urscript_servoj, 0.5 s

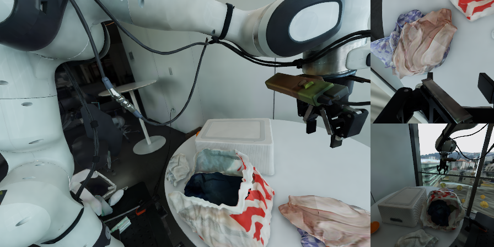R joints -1 17 -23 -98 10 120 -4, 625 -235 309, 11 -1 -99, 40 92 3, 63. Camera 205 -387 557, 36 84 -40, 86 -46 -20
servoj([-0.0160, 0.3027, -0.4010, -1.7116, 0.1749, 2.1016, -0.0702])
rq_move(71)

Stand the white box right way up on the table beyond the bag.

servoj([0.1323, 0.0918, -0.2375, -1.9548, -0.0162, 2.0927, -0.5384])
rq_move(124)
